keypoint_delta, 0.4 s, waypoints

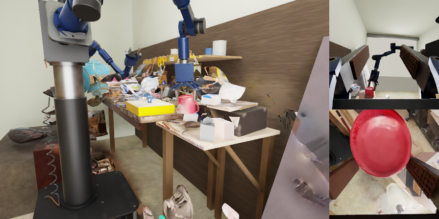R 103 132 942, 8 98 20, 97 -4 -24, 74. L -201 -158 1391, 36 -49 -80, -92 -6 -38, 52. Camera 261, 0 18 98, 100 0 0

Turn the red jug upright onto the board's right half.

R488484499506500500494501502 L501500501495500497503501501
